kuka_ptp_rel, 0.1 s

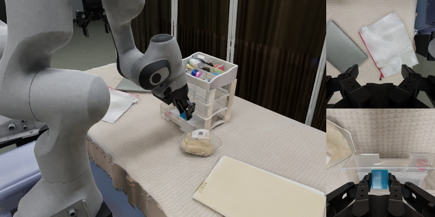R joints 42 15 -23 -151 22 184 134, 484 -147 68, 34 -1 -94, 1 100 0, 30. L joints 1 -41 0 -152 0 114 45, 341 253 319, 4 0 -100, -100 -1 -4, 85. Camera -93 -754 573, 53 68 -50, 79 -61 0

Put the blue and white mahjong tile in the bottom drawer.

R: PTP_REL {A1 -0.80, A2 0.34, A3 0.65, A4 0.19, A5 -0.01, A6 0.20, A7 -0.12}
R: GRIP(0.0)
